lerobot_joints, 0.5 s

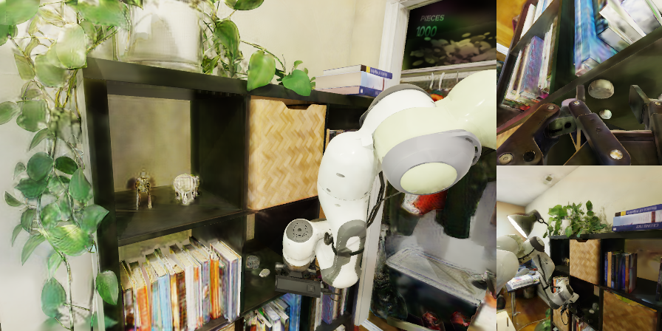R joints 51 75 -38 -109 -17 180 107, 595 55 -670, 36 -44 -82, 77 64 -1, 48. Camera 79 696 -103, 77 -61 -19, -62 -79 3
{"j1.pos": 51.4, "j2.pos": 74.9, "j3.pos": -37.9, "j4.pos": -108.7, "j5.pos": -17.4, "j6.pos": 180.1, "j7.pos": 107.2, "grip.pos": 54}

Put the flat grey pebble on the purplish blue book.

{"j1.pos": 52.0, "j2.pos": 78.8, "j3.pos": -38.9, "j4.pos": -106.0, "j5.pos": -16.1, "j6.pos": 180.8, "j7.pos": 107.7, "grip.pos": 54}
